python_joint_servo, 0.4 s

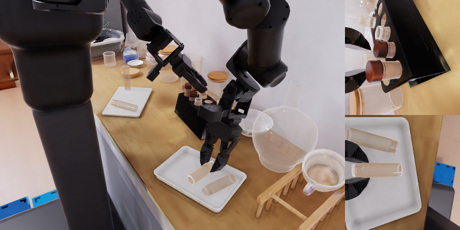R joints 92 -158 -37 -65 28 -56 24, 309 -238 31, -39 -8 -92, -21 98 1, 28. L joints 92 142 54 -106 -82 0 -33, 479 45 123, 58 -40 -71, 56 83 0, 36. Camera -85 -708 580, 42 74 -53, 87 -49 0
right.servo_j([1.598, -2.765, -0.649, -1.136, 0.491, -0.980, 0.422])
right.gripper.move(0.028)
left.servo_j([1.612, 2.476, 0.934, -1.859, -1.425, -0.004, -0.573])
left.gripper.move(0.036)

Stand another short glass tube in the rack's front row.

right.servo_j([1.333, -2.473, -0.769, -1.722, 0.685, -0.640, 0.532])
right.gripper.move(0.015)
left.servo_j([1.519, 2.240, 0.970, -2.126, -1.282, 0.028, -0.663])
left.gripper.move(0.050)
